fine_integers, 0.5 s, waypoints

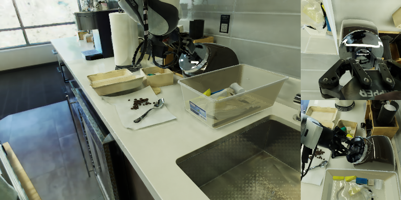R 733 10 178, 73 -17 -66, 21 98 -2, 43. Camera 79 -440 377, 61 65 -45, 70 -71 -6
73269,971,17787,2332,22880,-1319,4283

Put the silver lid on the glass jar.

73337,973,18719,2446,22779,-1146,334
